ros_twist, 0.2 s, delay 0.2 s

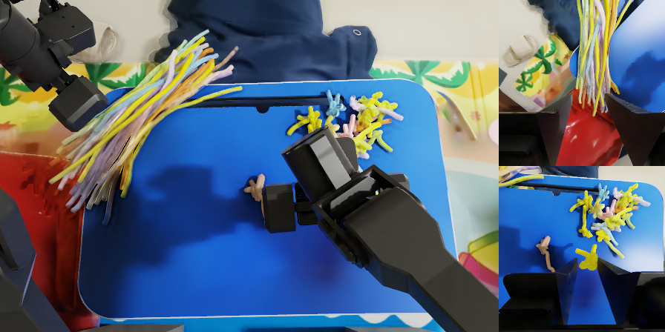R 271 -87 84, 38 2 -93, 9 -100 2, 25. L 408 286 136, 1 -5 -100, -69 -72 2, 50. Camera 130 9 708, 28 2 -96, 1 -100 -2

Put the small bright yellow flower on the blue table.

right_twist: {linear: {x: -0.017, y: 0.002, z: -0.107}, angular: {x: 0.01, y: -0.03, z: 0.07}}
right_gripper: {position: 0.019}
left_twist: {linear: {x: 0.000, y: 0.000, z: 0.000}, angular: {x: 0.00, y: 0.00, z: 0.00}}
left_gripper: {position: 0.052}
